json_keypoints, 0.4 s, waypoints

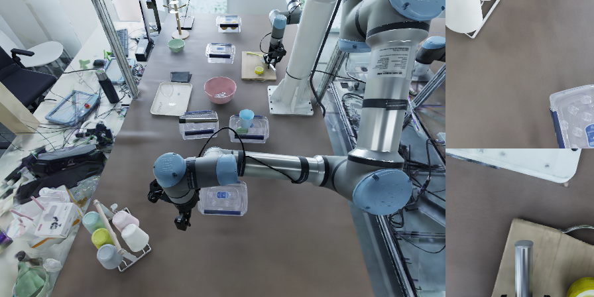R 94 -281 62, 0 0 -100, 97 23 0, 39. L 486 843 251, -6 -3 -100, -23 -97 5, 88. Camera 368 1123 1015, 3 -59 -81, -100 -4 0
{"right": {"points": [94.6, -281.1, 182.1, 65.7, -288.2, 62.1, 123.0, -274.8, 62.0]}, "left": {"points": [493.4, 847.4, 370.4, 473.5, 791.1, 253.2, 498.7, 895.6, 248.2]}}

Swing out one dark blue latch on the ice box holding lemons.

{"right": {"points": [94.0, -281.9, 210.3, 65.6, -288.5, 90.3, 122.2, -275.2, 90.2]}}
